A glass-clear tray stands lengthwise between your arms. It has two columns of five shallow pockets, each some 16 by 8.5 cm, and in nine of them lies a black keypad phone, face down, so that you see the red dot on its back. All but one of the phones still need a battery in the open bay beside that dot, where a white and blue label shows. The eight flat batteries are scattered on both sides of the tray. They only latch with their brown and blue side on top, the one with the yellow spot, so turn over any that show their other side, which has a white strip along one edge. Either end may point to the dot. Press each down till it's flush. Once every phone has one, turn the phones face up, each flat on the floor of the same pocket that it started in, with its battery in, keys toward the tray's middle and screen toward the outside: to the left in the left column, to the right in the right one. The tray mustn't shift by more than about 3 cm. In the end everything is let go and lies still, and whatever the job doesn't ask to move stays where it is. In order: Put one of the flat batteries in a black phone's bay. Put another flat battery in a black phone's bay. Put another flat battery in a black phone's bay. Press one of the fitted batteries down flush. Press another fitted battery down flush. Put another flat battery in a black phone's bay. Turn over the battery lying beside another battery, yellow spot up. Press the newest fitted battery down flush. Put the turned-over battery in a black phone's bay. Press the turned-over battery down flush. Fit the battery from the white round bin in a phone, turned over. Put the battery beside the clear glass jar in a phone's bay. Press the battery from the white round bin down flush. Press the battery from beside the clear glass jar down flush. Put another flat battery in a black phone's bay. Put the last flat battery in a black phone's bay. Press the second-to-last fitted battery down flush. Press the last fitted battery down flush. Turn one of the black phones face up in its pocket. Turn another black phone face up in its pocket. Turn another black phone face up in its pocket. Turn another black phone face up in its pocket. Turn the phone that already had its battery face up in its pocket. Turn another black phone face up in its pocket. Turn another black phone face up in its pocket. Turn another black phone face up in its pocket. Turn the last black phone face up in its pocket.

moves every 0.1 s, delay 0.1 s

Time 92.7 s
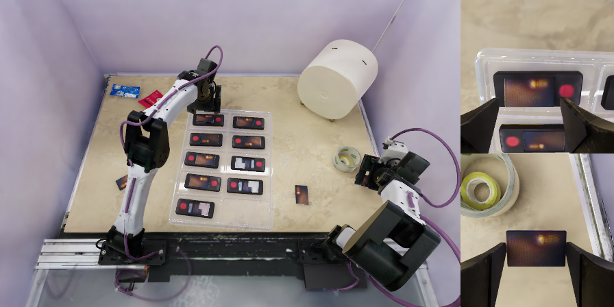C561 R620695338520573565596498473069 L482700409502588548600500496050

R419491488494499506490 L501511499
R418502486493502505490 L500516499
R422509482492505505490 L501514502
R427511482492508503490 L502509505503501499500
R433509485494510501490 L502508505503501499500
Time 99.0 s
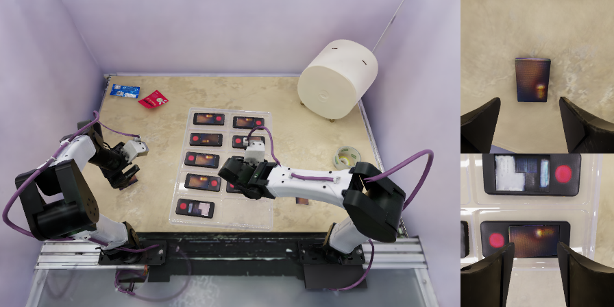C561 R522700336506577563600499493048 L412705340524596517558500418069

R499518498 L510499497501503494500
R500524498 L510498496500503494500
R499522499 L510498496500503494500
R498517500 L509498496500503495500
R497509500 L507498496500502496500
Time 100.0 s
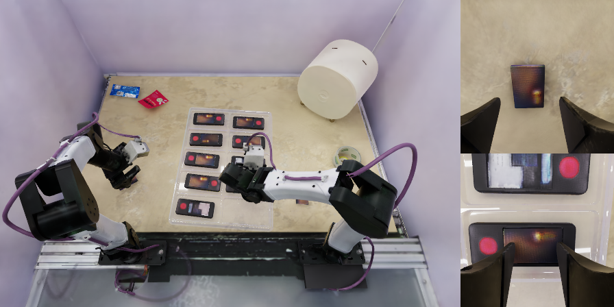C561 R522707336506577564600499493048 L415705340530594517555498416069

R500505498
R500505498
R500505498
R500506498
R500505498
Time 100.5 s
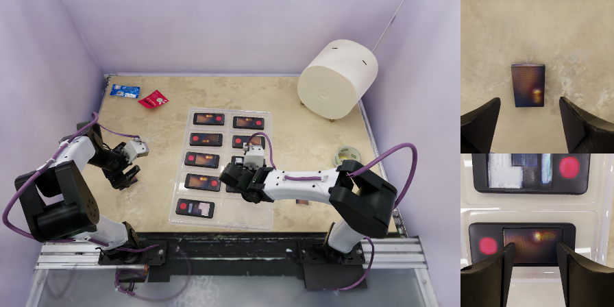C561 R522707336506577564600499493048 L415705340529594517555498416069

R500496498 L499506501
R500487498 L499510502
R500470498 L498515502
R499454498 L498519504
R504445497498500502500 L497520505
R512445496497501502500 L497519505
R535466490492501500500 L497514506
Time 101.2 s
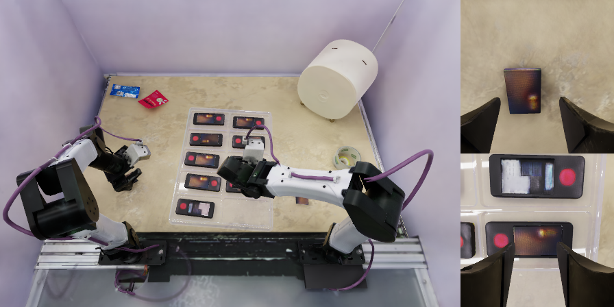C561 R520694337503577564600502493048 L415709339530594516555497416069

R552484488488500498500 L497511506
R568499484484500497500 L497509506
R577508480481498497500 L498508504
R578513478480497498522 L498507503
R575515477480495500522 L498506503
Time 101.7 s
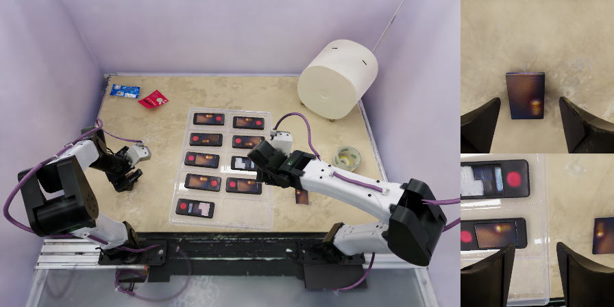C561 R545692335507585552599501485054 L415711340529594518555499416069

R565518477481493501516 L498506502
R556521477482491501500 L498506502
R537522481485490502500 L498506502499500500490
R523521484488490502500 L499505502499500500490
R507517489493491503500 L499504502500500501481
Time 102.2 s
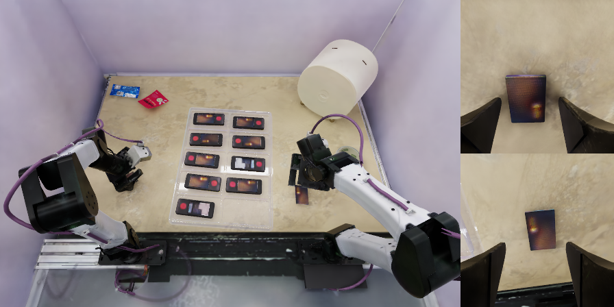C561 R570700330507594535599498484070 L414712340529594518555499416061

R498514494497493503500 L500504499499500500487
R495511498499495502500 L500505498499500500473
R495508500500497502500 L500506498499500500480
R495504500 L500497498498500500486
R496502500 L500487498498500500487
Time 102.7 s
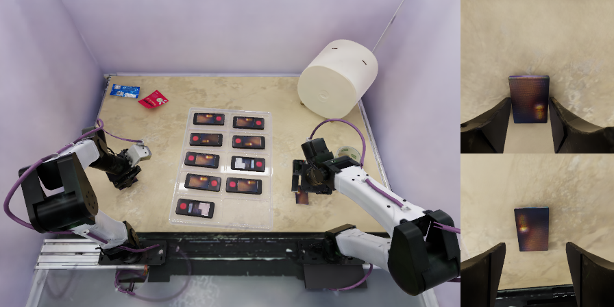C561 R570704329505594533599499490070 L414712341529594518555499417043

R496501499 L506470496498502500487
R496501498 L511453495499504500490
R496501497 L526444491501509501490
R497501498 L540442486502513501490
R498500499 L557459474500517501490
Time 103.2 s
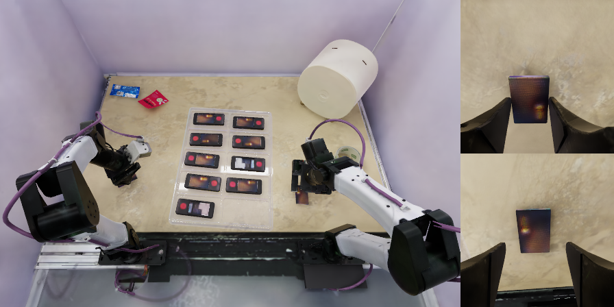C561 R569704329504594533600500490070 L420700340530594517548500412043

L565475467497518500490
L568488464497517500490
L567498461495516501490
L565501462496515502490
L563501467498514502490
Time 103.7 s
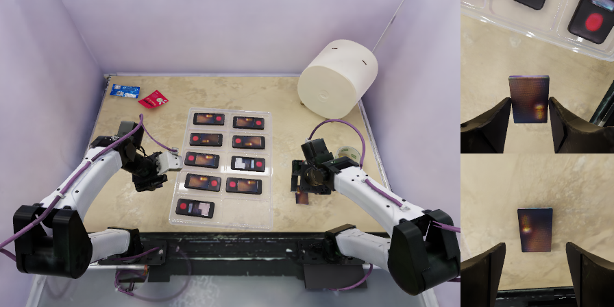C561 R569704329503595533600500491070 L448695327534594504517498401043

L563502471500513502490
L564503475501512501490
L560505480502511500490
L556509484502509500490
L542510494503504499490
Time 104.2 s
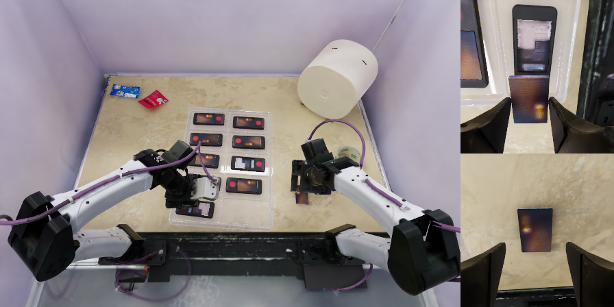C561 R569704329503595533600500491070 L474699311531595490488494401043

L533509501505502498490
L522507508505498497490
L513508510505497498490
L507507509504497498490
L504507505503498499490
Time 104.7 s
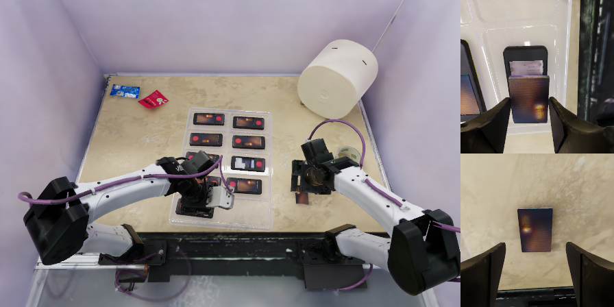C561 R569704329503595533600500491070 L479703312532594492487496401043

L504503505503498499490
L504501505503498499490
L503500505
L502500504
L502499503
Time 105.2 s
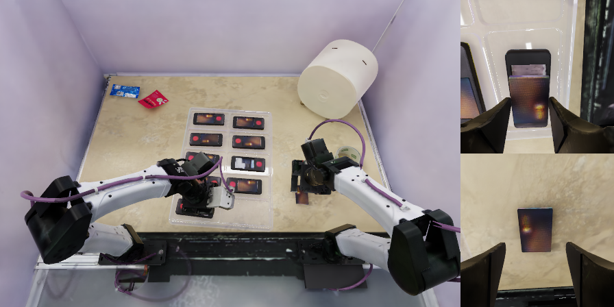C561 R569704329503595533600500491070 L480704312533594493487497401043

L502499503
L501499503
L501499502
hold
hold
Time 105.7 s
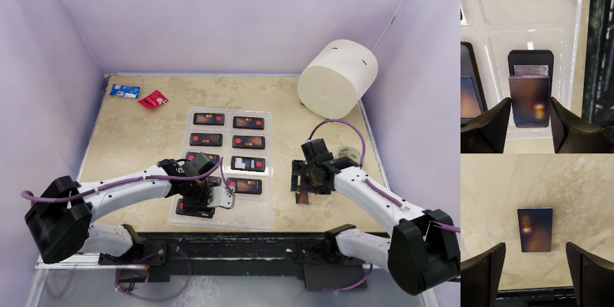C561 R569704329503595533600500491070 L480704313533594495489498401043

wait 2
R500505500 L502501499
R500509501500499500500 L503503498500501500490
R500515501 L503506498
R500521500 L502508498
R500522499 L500507499
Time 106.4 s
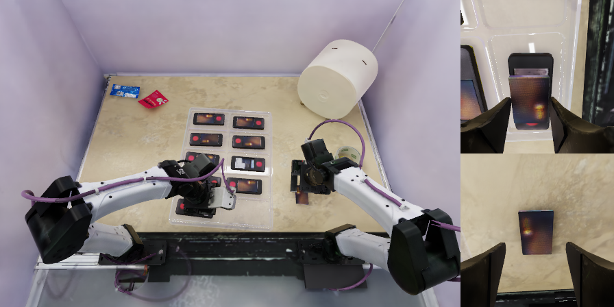C561 R569707329503594533600500491070 L481705312533594495488499401043

R500519500 L500506500
R499513502 L500503500
R499510502 L500503500
R500508501 L499503500
R500507499 L499502500
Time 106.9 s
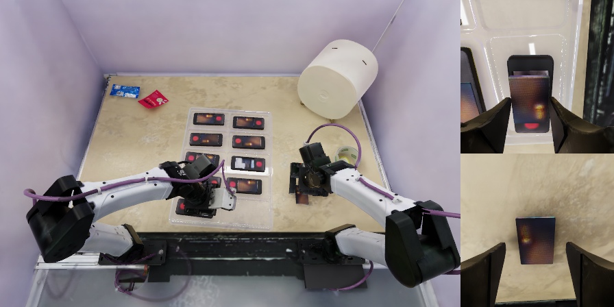C561 R569710330502594534600501491070 L481705312533594495488499401043

R501507498 L499502500
R501507497
R501507497 L500503500
R501506497 L500506500
R500504499499498500490 L500507500
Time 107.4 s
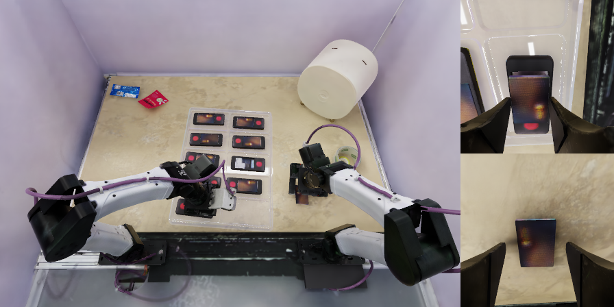C561 R569711329503594533600500491070 L481706312533594495488499401043

R500503500500498500490 L500507500
R500503500500499500480 L501503501
R500503500500500500487 L502501502
R500504499499500500473
R500505498499500501481
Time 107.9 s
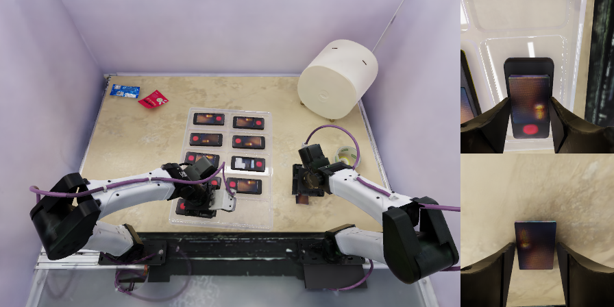C561 R569712330503594534600500492044 L481708312532594495488498401043

R500495498499500501487
R500486498499500501488
R495469500499497501488
R490452503499493500490
R478444513500483501490 L500501500500500500514
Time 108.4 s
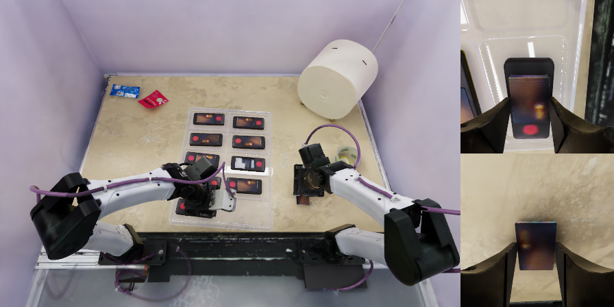C561 R568707330502594533600500494043 L481708312532594495488498401043

R468447514499473500490 L500501500500500500510
R458468513496463499490 L500496500500501500509
R453485514495456497490 L498490500
R449496517495452497490 L498480500
R447497521497450499490 L498472499
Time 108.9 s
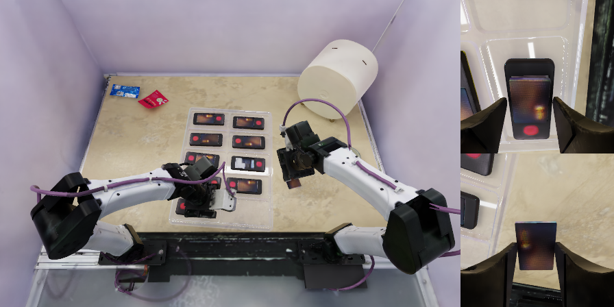C561 R552695339489595530593500536043 L481708312532595494488498401054

R444494526500449501490 L500468500
R442493529501448502490 L501467501
R441495529501447503490 L500476500
R440497528501446503490 L499483498
R446500523500450502490 L499491498500501500472
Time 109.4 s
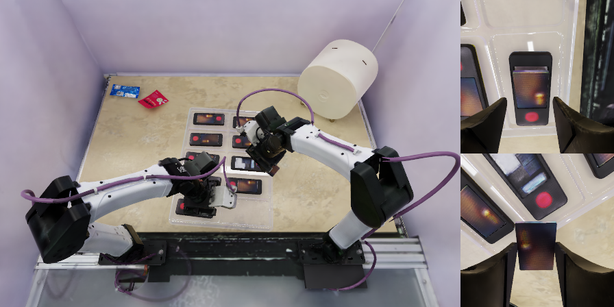C561 R531697352474595518556500583043 L481702312531595494488498401054

R452502518499453501490 L500495500501501499472
R465505510498463501490 L501502501501501498481
R476507504498472501490 L501509501
R488508497497483501490 L501516501
R493507495497490501490 L501521500
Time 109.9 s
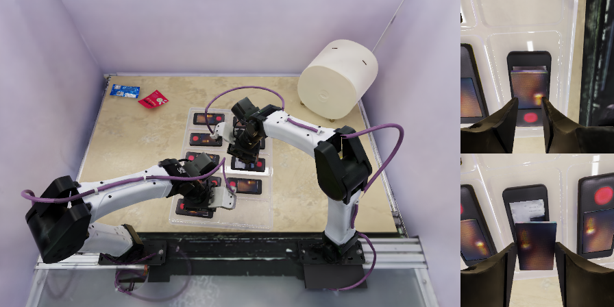C561 R518702358470595506516499599043 L480704312532595494488498401026

R494503496498494502490 L502519501
R494501496498496502490 L503516502
R494499496498498503490 L503509501
R494499496498498503490 L503508501
R494498496498499502490 L503508501
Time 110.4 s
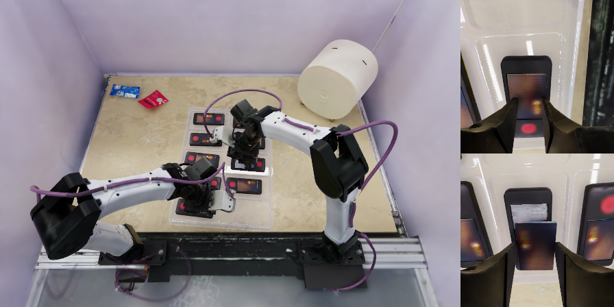C561 R517703358470595504512500599043 L480708311531595494488497401026

R495499495498499502490 L503508501
R496499495498499502490 L503507501
R496499495498499502490 L502507501
R496499496 L502508501
R497499497 L502508501
R498499497 L503508501
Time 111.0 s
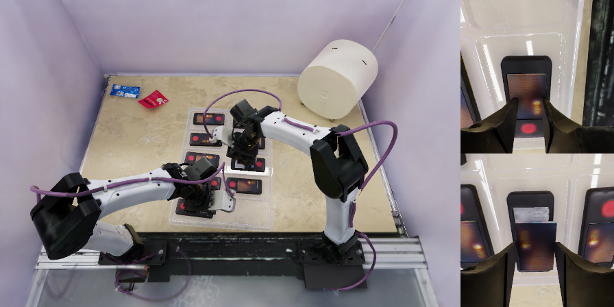C561 R516703358468595503512501599043 L480708311531595494488497401026

L503507501
L502508501
L503507501
L503507501
L503507501
L502508501
L502508501
R499502499 L502501501
R497504499499499500490 L503494501
R496507499 L503482501
R496509499 L503470501
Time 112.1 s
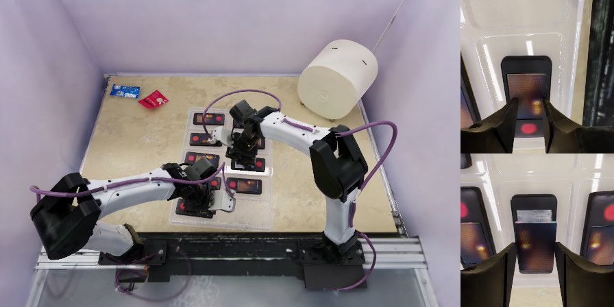C561 R515703357467595502511502599043 L480708311531595494488497401026

R497508500 L500462503502501496500
R497505501 L497458505503501493500
R497503502 L487473507506501486500
R497503502 L478489509507502481500
R497503502 L479503506506503482500
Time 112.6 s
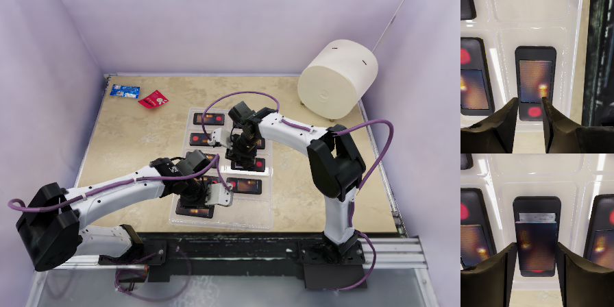C561 R515705356468595501510503599043 L477700315540592500492504400026

R497503502 L488509503506506485500
R498503502 L503505503505508488539
R498502501 L509503503504507491539
R499504500 L509499503503505493527
R500507500 L509498503502504494500
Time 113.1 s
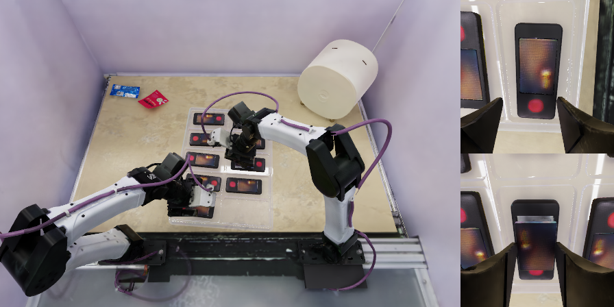C561 R514705357467594502510502599043 L472704315549587502490508401065

R501508499 L506498501501503495500
R501507499 L505498500501503496500
R501504499 L503498498500503497500
L503498498500503497500
L503498498500503497500
